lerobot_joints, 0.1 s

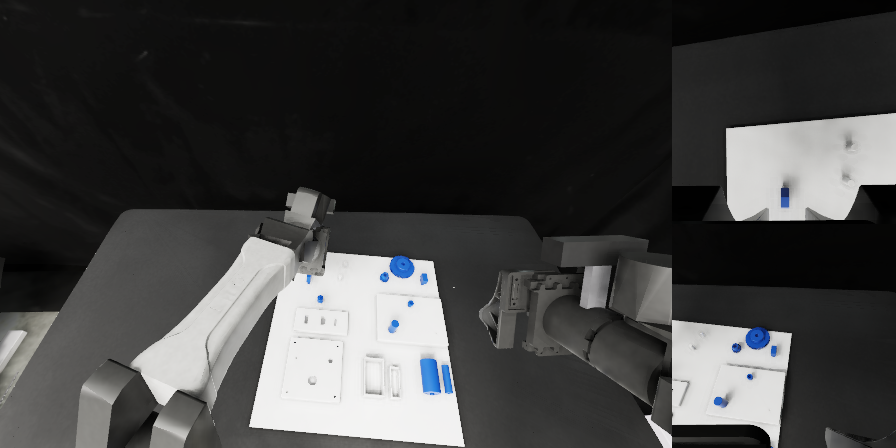R joints 0 71 71 -42 -1 -1, 333 -250 233, 75 1 -66, 2 -100 0, 73. L joints -22 133 119 -43 -5 -9, 512 55 73, 53 -11 -84, -20 -98 1, 31. Camera 187 33 632, 63 -6 -77, -5 -100 4
{"right_j1.pos": 0.0, "right_j2.pos": 70.9, "right_j3.pos": 71.4, "right_j4.pos": -41.7, "right_j5.pos": -0.8, "right_j6.pos": -0.9, "right_grip.pos": 99, "left_j1.pos": -21.8, "left_j2.pos": 133.4, "left_j3.pos": 118.7, "left_j4.pos": -42.9, "left_j5.pos": -5.3, "left_j6.pos": -8.9, "left_grip.pos": 42}

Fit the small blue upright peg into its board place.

{"right_j1.pos": 0.0, "right_j2.pos": 70.9, "right_j3.pos": 71.4, "right_j4.pos": -41.7, "right_j5.pos": -0.8, "right_j6.pos": -0.9, "right_grip.pos": 99, "left_j1.pos": -21.5, "left_j2.pos": 137.5, "left_j3.pos": 118.8, "left_j4.pos": -41.2, "left_j5.pos": -5.0, "left_j6.pos": -8.7, "left_grip.pos": 42}
